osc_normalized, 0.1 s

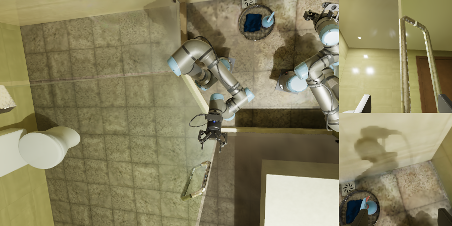R 374 -173 616, 50 2 -87, 0 -100 -2, 88. L -400 168 949, -76 -14 63, -17 98 0, 84. Camera 22 175 2000, -26 22 -94, 20 -94 -27

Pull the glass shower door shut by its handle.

[0.000, 0.000, 0.000, 0.000, 0.000, 0.000, -1.00, -0.003, -0.001, 0.001, 0.000, 0.000, 0.000, -0.99]
